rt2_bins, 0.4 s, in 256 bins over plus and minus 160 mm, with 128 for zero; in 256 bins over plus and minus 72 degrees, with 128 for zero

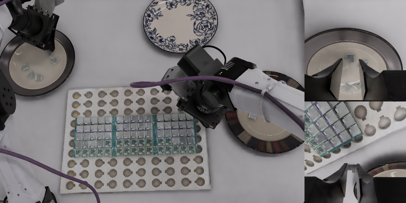R 253 -59 66, 8 23 -97, 88 -48 -5, 16. L 485 390 46, 33 -19 -93, -45 -89 2, 28. Camera -2 5 854, 36 9 -93, 4 -100 -8

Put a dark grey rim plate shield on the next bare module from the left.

0 114 166 121 126 129 71 222 128 128 128 128 128 128 168
